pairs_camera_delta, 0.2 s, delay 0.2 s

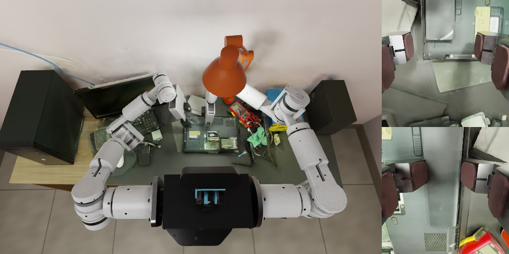R 102 -44 1410, -2 34 94, 5 -94 34, 45. L -14 -54 1362, 28 37 89, -4 93 -37, 101. Camera 1338, -1 -38 -93

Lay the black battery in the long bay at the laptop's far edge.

R: position x=+6 y=-3 z=+1 rotation rx=+0.1 ry=+0.2 rz=-0.2 grip=-1 | L: position x=-3 y=-1 z=+1 rotation rx=+0.2 ry=-0.5 rz=+0.0 grip=-1
